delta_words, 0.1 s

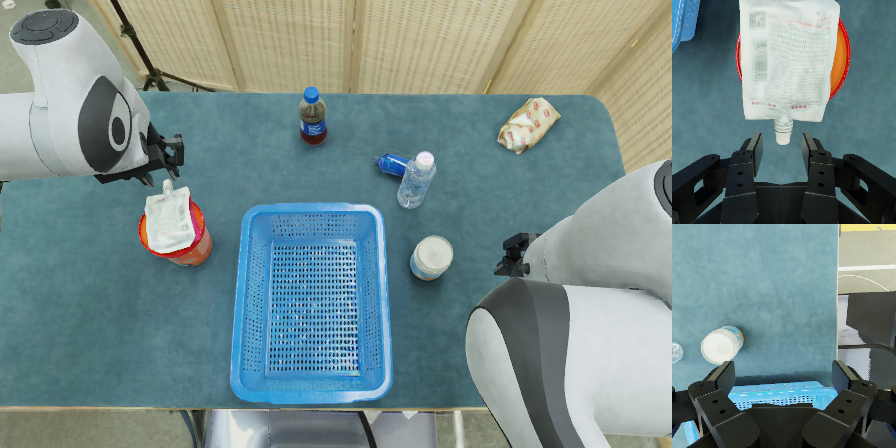R 233 554 109, 0 100 0, -5 0 -100, 85. L -307 665 363, 0 100 0, -95 0 -31, 36. Camera 838, 1 93 38, 100 -1 0

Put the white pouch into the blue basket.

R left 12 down 41 away 42 tipaway 0 L down 29 away 4 tipaway 0 close 1
